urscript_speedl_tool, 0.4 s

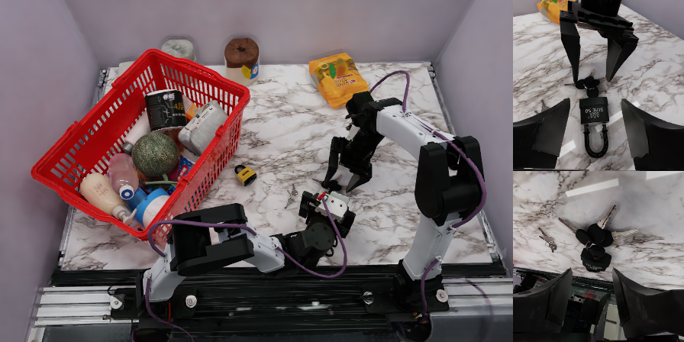R 218 875 456, -28 96 -10, 94 25 -23, 60. L 189 855 387, 46 10 88, 89 -1 -47, 76. Camera 938, 0 87 49, 100 0 0

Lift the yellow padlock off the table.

speedl(in_tool([0.003, 0.000, -0.005, 0.00, 0.01, 0.01]), a=5) # right
rq_move(109) # right
speedl(in_tool([0.022, 0.000, -0.016, 0.00, 0.01, 0.01]), a=5) # left
rq_move(68) # left
